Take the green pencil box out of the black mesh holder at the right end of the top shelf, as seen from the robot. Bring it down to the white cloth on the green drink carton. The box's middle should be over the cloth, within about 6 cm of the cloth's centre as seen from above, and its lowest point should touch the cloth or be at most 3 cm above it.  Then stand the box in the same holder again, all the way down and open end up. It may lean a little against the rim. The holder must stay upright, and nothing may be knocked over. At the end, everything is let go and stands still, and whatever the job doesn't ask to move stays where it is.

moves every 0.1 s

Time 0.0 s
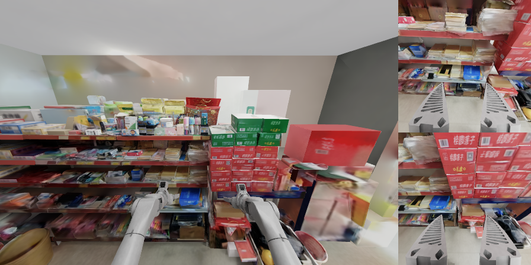C516 R559671414499565576600502500119e550610268 L447668418500564577600497503118e438610270 E500516

R491478506504500500460 L500501500 B500500501 E502501
R483456512507500500460
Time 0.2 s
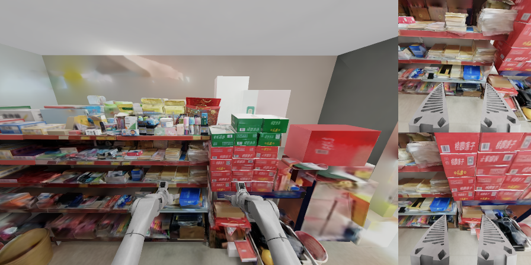C516 R558667415499563577600502500100e550610267 L447668418500564577600497503118e438610270 E500516

R478447513509500500475
R479447513509500499500
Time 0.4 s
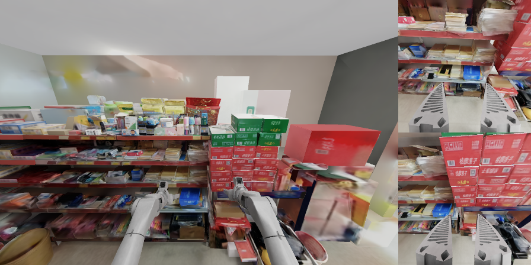C516 R553654419499557582600502500075e547610267 L447668418500564577600497503118e438610270 E500516

R479447513509500499500
R479447513508500500500
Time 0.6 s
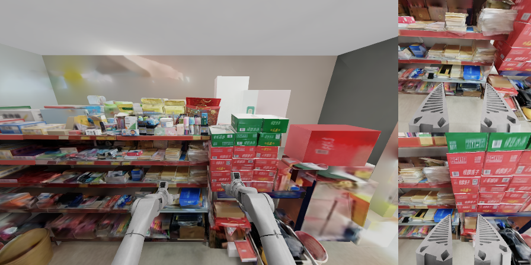C516 R548643421499552585600501501075e544609267 L447668418500564577600497503118e438610270 E500516

R479445514509500500500
R479444515509501500500
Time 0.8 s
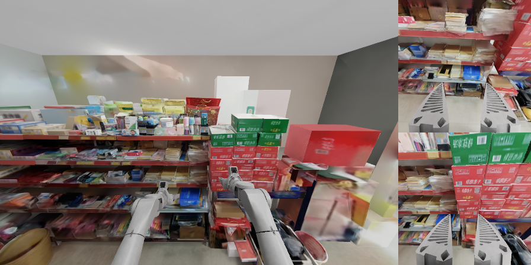C516 R544633424499547588600501501075e542608268 L447668418500563577600497503118e438610270 E500516

R480443515510501500500
R479442515510500500500e495496510
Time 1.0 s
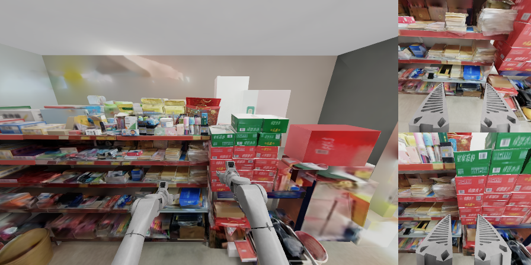C516 R540622426499541591600501500075e540607269 L447668418500563577600497503118e438610270 E500516

R479442515510500500500e497496512
R479442516510500500500
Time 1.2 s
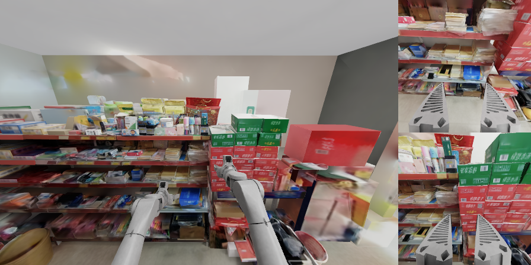C516 R536611429500535594600501500075e539607271 L447668418500563577600497503118e438610270 E500516

R478442516510500500500
R478441516510500500500
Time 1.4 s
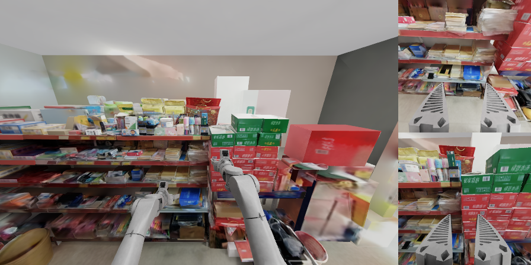C516 R531600432499529596600501500075e537605274 L447668418500563577600497503118e438610270 E500516

R480440515510500500500
R480440515510500500500e498492521
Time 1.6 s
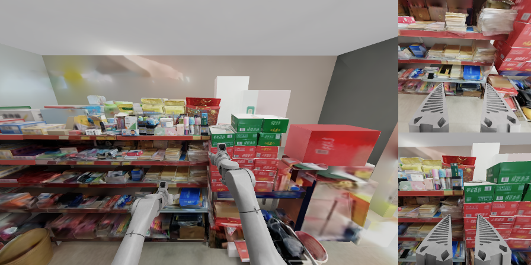C516 R527589435499523597600501500075e536603277 L447668418500563577600497503118e438610270 E500516

R479441515510501499500e499491523
R479441516510500499500
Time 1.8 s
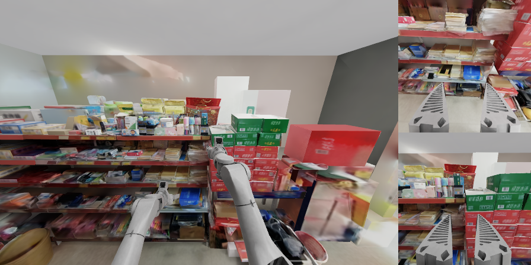C516 R523578437500516599600500500075e536602281 L447668418500563577600497503118e438610270 E500516

R478441516510500500500
R477441515510500500500
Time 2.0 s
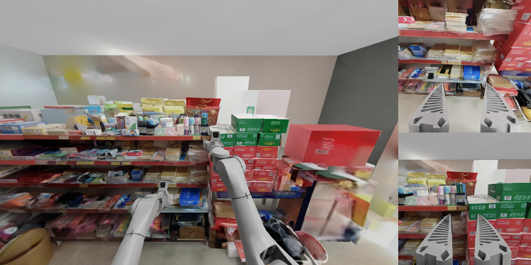C516 R519567440500510599600500500075e534599285 L447668418500563577600497503118e438610270 E500516

R478441515510500500500
R479440515510500500500e500484527
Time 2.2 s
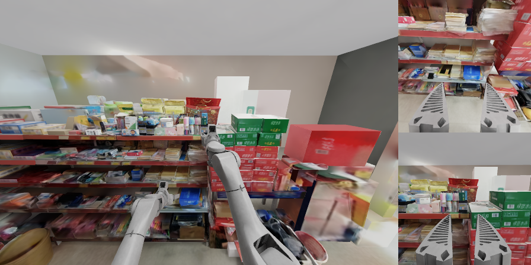C516 R514556443500504600600500500075e533596289 L447668418500563577600497503118e438610270 E500516

R487462509506500500500e504490519
R497484504
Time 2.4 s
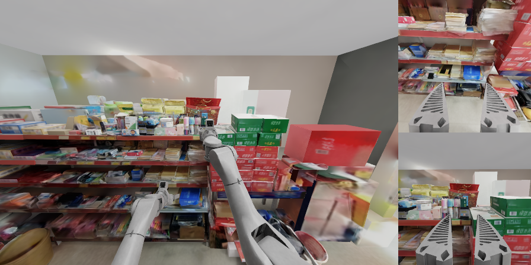C516 R512550444500500600600500500075e533595292 L447668418500563577600497503118e438610270 E500516

R500498501
hold
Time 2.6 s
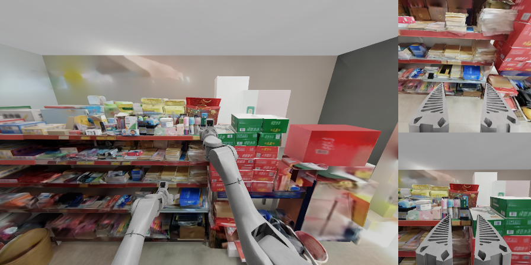C516 R512549444500500600600500500075e533595292 L447668418500563577600497503118e438610270 E500516

hold
B505500500
B509500500
B514500500
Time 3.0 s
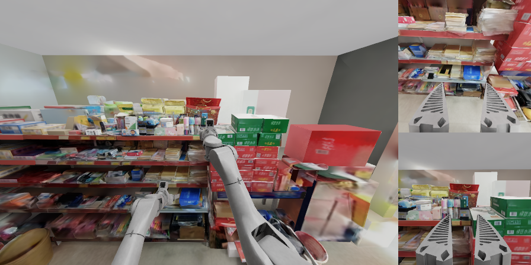C516 R513547447499500600600500501075e535593295 L448666420499563577600497503118e439608272 E500516

B518500500
B520500500
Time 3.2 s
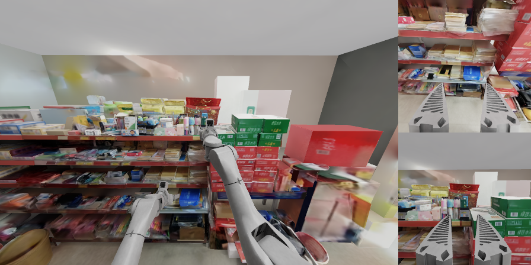C516 R513547447499500600600500501075e535593295 L448666420499563577600497503118e439608272 E500516

B521500500
B521500500
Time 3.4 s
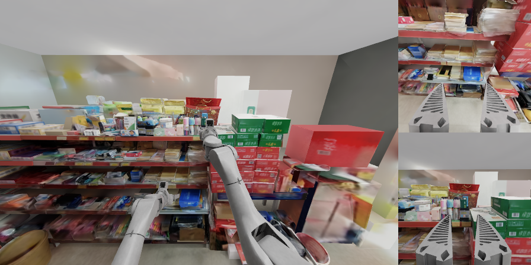C516 R513547442500500600600500500075e534592290 L448666416500563577600497503118e439608268 E500516

B521500500
B521500500
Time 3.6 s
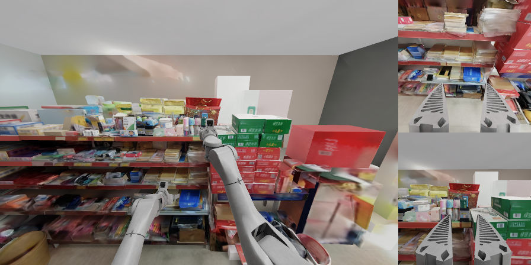C516 R514548449500500600600500500075e535594297 L449668422500563577600497503118e439609275 E500516

B521500500
B522500500
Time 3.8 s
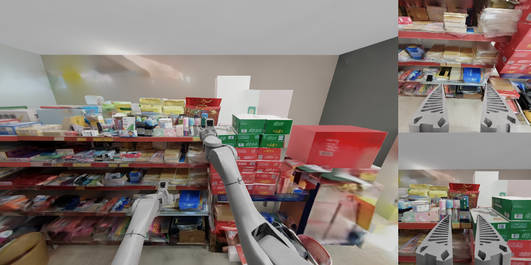C516 R511541440499500600600500501075e534586288 L446660413499563577600497504118e438602265 E500516

B522500500
B522500500
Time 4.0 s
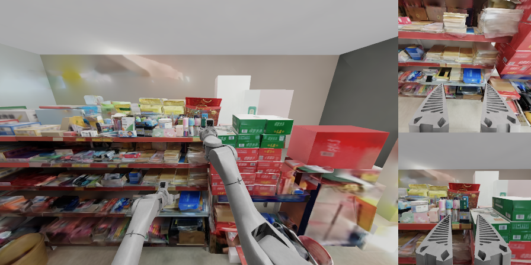C517 R515548440500500600600500500075e536594288 L450668414500563577600497502118e440609266 E500516

B522500500
B521500500
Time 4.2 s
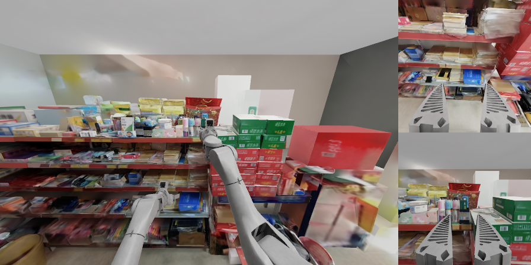C516 R513547440500500600600500500075e534593288 L449666414500563577600497502118e438608266 E500516

B521500500
B521500500
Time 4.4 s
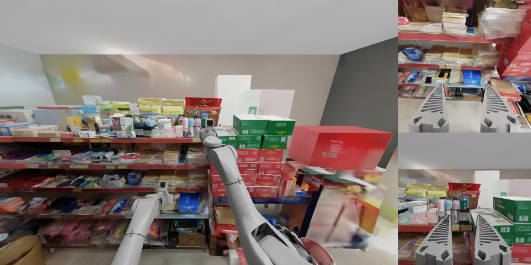C516 R511547443500500600600500500075e532593291 L446666417500563577600497502118e436608269 E500516

B521500500
B521500500
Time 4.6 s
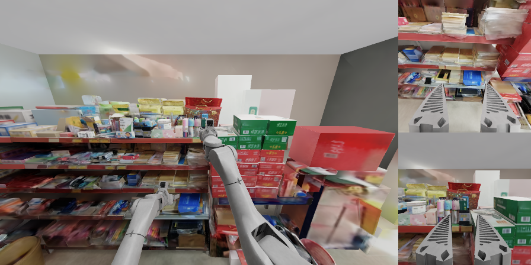C517 R520549442498500600600500502075e544595291 L455668415498563577600497504118e448610267 E500516

B521500500
B521500500
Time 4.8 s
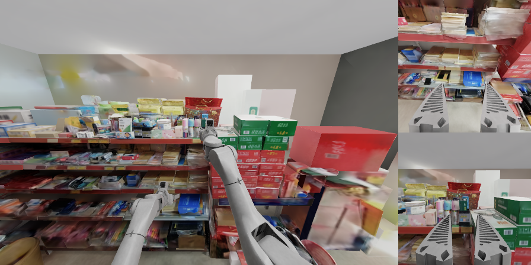C517 R512549442500500600600500500075e534595290 L447668415500563577600497503118e438610267 E500516

B521500500
B521500500
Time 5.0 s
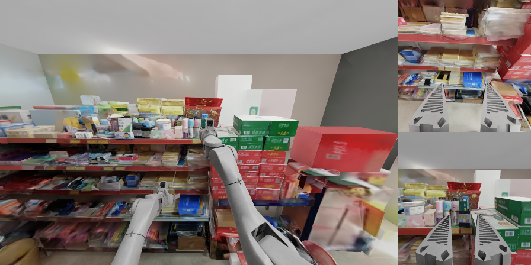C516 R510550442500500600600500500075e531596290 L445670416500563577600497502118e435611268 E500516

B521500500
B522500500
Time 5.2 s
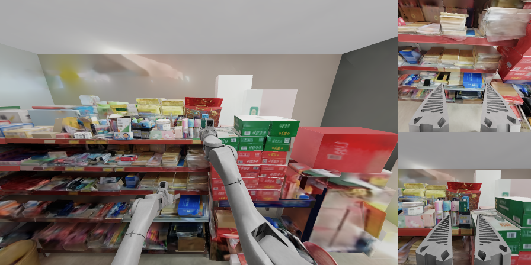C516 R512549443499500600600500501075e534594291 L447668416499563577600497503118e439610268 E500516

B522500500
B522500500
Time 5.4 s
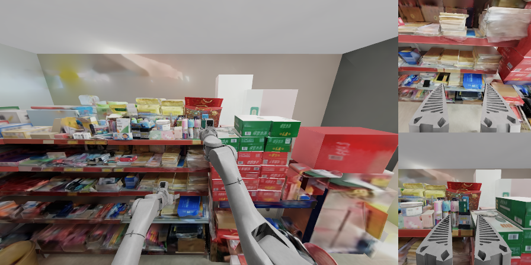C516 R513546443501500600600500499075e533591291 L448665417500563577600497502118e437607269 E500516

B522500500
B521500500
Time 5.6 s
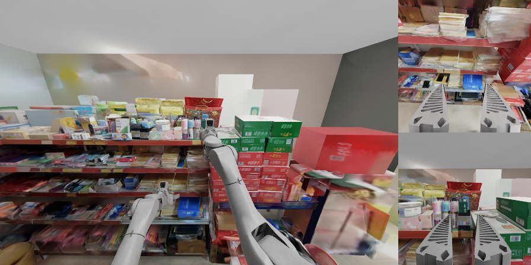C516 R513547444499500600600500501075e535592292 L449666417499563577600497503118e440608269 E500516

B521500500
B521500500
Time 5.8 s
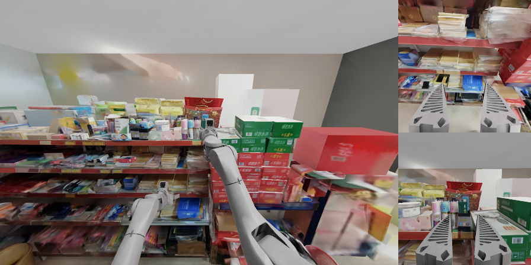C517 R511548442501500600600500499075e531593290 L446667416500563577600497502118e435609268 E500516

B521500500
B521500500
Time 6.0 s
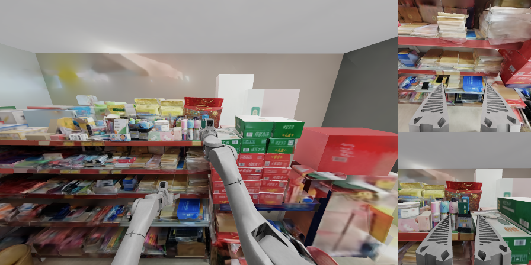C516 R513547445500500600600500500075e534593292 L448667418500563577600497502118e438608271 E500516

B521500500
B521500500
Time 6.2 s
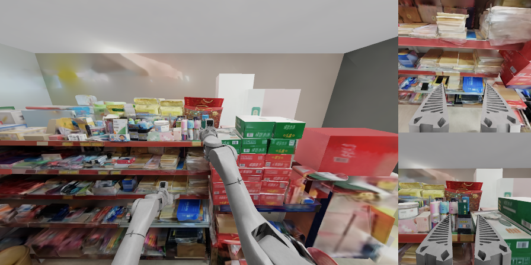C516 R512546442501500600600500499075e533592289 L447666416500563577600497502118e437607268 E500516

B521500500
B521500500
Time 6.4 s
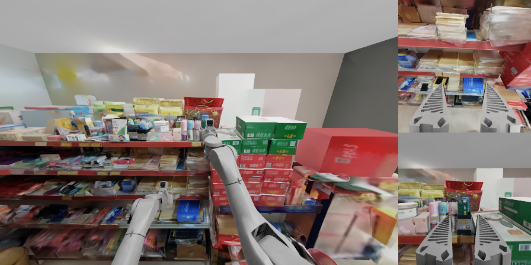C516 R508548441500500600600500500075e530593289 L444667415500563577600497503118e434609267 E500516

B522500500
B522500500
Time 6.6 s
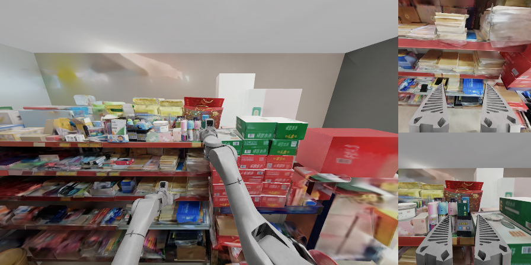C516 R514550447500500600600500500075e535596295 L449669421500563577600497502118e439611273 E500516

B522500500
B517500500
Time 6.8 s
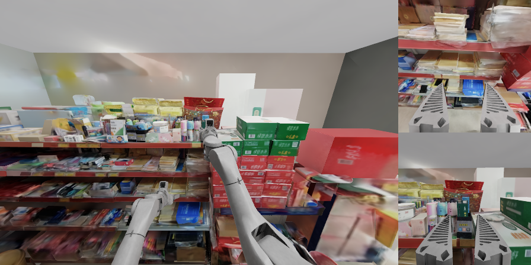C516 R513544444500500600600500500075e534590291 L448664417500563577600497503118e438605269 E500516

B511500500
B507500500
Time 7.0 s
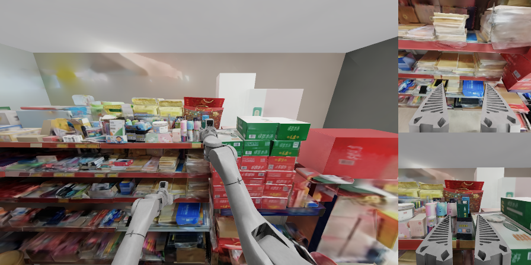C516 R515551441500500600600500500075e536597288 L450671414500563577600497503118e441612266 E500516

hold
hold
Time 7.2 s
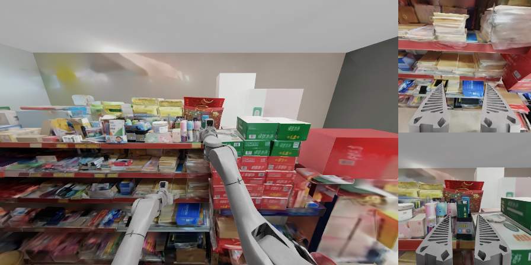C516 R515551441500500600600500500075e536597288 L450671414500563577600497503118e441612266 E500516

hold
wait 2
R499499506500501500500
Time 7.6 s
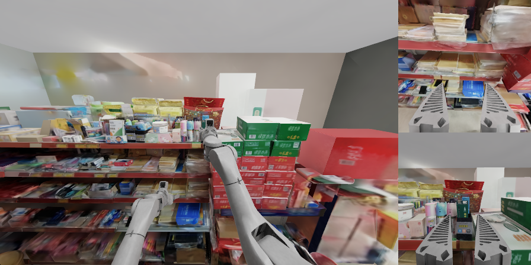C516 R515551441500500600600500500075e536597288 L450671414500563577600497503118e441612266 E500516

R498499512500502500500
R498497515500503500500
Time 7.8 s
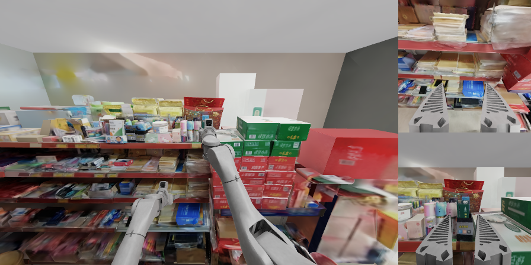C516 R514552443501501600600500499075e536595290 L450671414500563577600497503118e441612266 E500516

R499496516500503500500e502491515
R500495516501503500500e505491516
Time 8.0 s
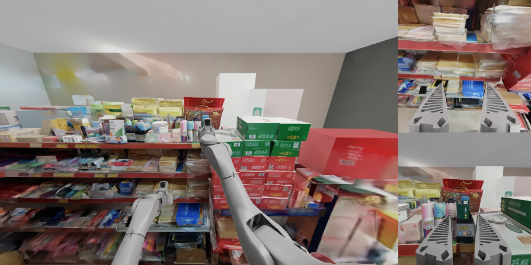C516 R514552446503501600600500497075e535593293 L450671414500563577600497503118e441612266 E500516

R499495516501503500500
R498497515
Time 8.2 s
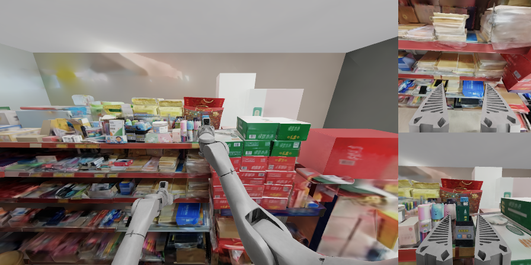C516 R513551449505500600600499495075e535592295 L450671414500563577600497503118e441612266 E500516

R497497512500501501500
R501497511e507494512
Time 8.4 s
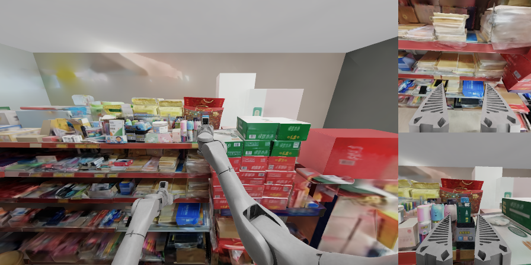C516 R512551451505501600600500495075e535590297 L450671414500563577600497503118e441612266 E500516

R502498511e511495513
R504497511
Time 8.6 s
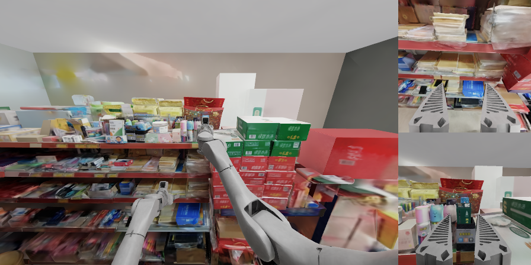C516 R513551453506501600600500494075e537589299 L450671414500563577600497503118e441612266 E500516

R502498510
R500499509
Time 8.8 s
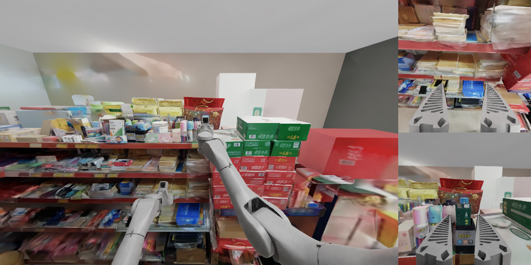C516 R513551455506501600600500494075e537588300 L450671414500563577600497503118e441612266 E500516

R500499509
R501499508e508497508
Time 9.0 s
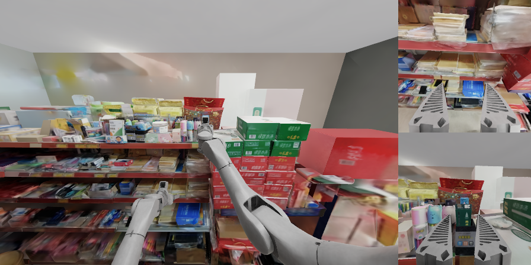C516 R513551456506501600600500494075e537587301 L450671414500563577600497503118e441612266 E500516

R501499507e509497509
R504497506
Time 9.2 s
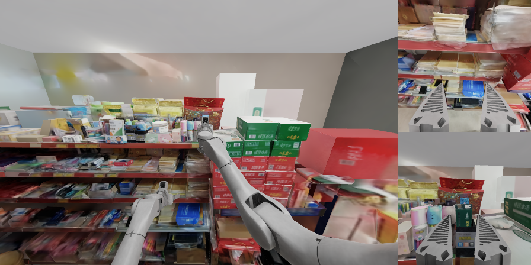C516 R513551458506501600600500494075e539587303 L450671414500563577600497503118e441612266 E500516

R502498506
R500499506
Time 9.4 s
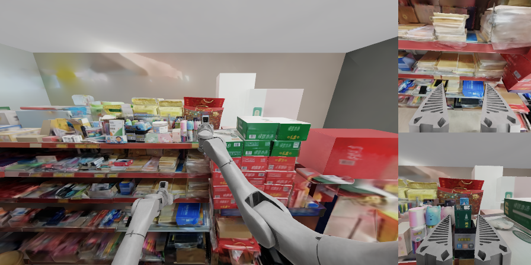C516 R514551459506501600600500494075e540586303 L450671414500563577600497503118e441612266 E500516

R500500506
R499499506
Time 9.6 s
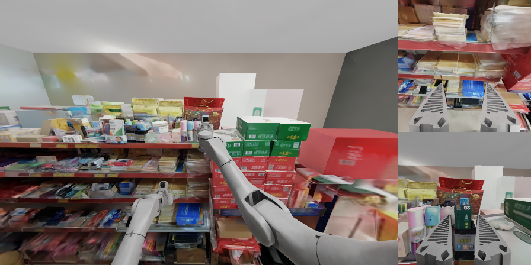C516 R514551460506501600600500494075e540585304 L450671414500563577600497503118e441612266 E500516

R500499506e506497506
R500499506e507497507
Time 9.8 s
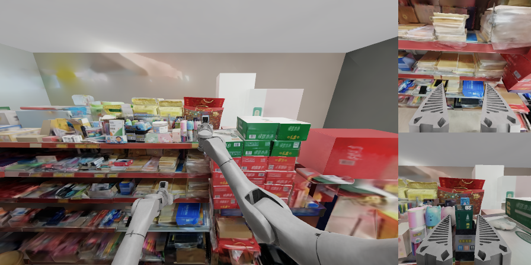C516 R513551460506501600600500494075e540585305 L450671414500563577600497503118e441612266 E500516

R503498506
R502499506
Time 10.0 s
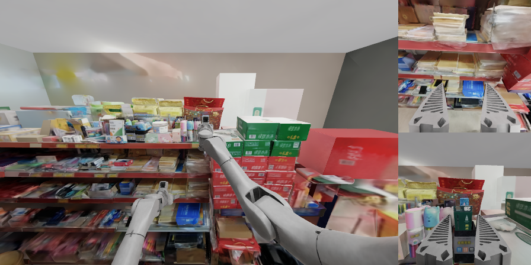C516 R514551462506501600600500494075e541584306 L450671414500563577600497503118e441612266 E500516

R500499505
R499499503
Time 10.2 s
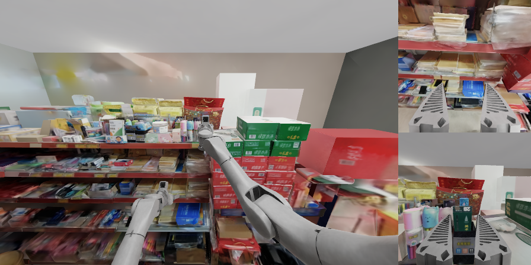C516 R514551462506501600600500494075e541584306 L450671414500563577600497503118e441612266 E500516

R499499502
hold
